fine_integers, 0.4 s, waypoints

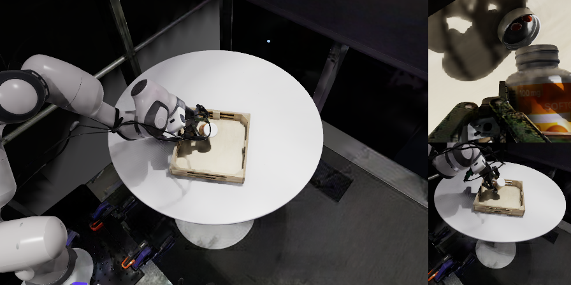R 668 35 67, 48 -38 -79, 88 23 42, 56. Camera 198 -454 1017, 40 38 -84, 69 -72 0
66801,3504,6736,16300,18806,365,5565

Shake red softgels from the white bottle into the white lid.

66706,3560,6560,16810,18737,-61,1531
